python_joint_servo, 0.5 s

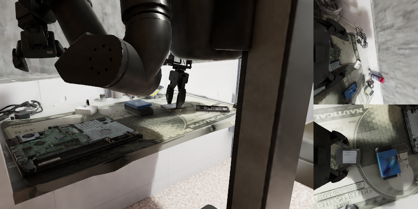R joints -17 -42 49 -121 35 67 74, 329 -175 12, 4 18 -98, 98 -21 0, 70. L joints 20 11 28 -153 -13 74 -55, 374 335 212, 77 -22 -60, -27 -96 1, 92. Camera -418 504 306, 76 -59 -27, -61 -79 0
right.servo_j([-0.292, -0.725, 0.857, -2.109, 0.614, 1.170, 1.299])
right.gripper.move(0.070)
left.servo_j([0.348, 0.186, 0.490, -2.674, -0.233, 1.300, -0.956])
left.gripper.move(0.092)

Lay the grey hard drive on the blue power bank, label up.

right.servo_j([-0.515, -0.795, 0.972, -2.204, 0.625, 1.012, 1.521])
right.gripper.move(0.029)
